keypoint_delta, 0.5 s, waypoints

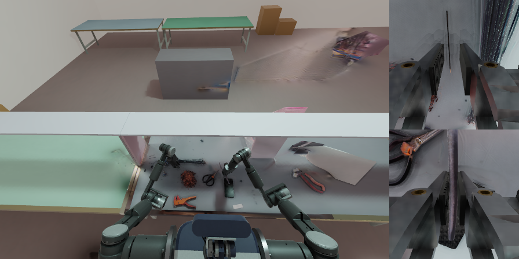R 208 1144 548, -7 98 17, 94 1 33, 8. L -175 1201 659, 21 97 11, 6 -12 99, 18. Camera 1238, -2 74 67, 100 3 0

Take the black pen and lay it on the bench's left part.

R364495479497501474472501492 L555427454509502501487500457
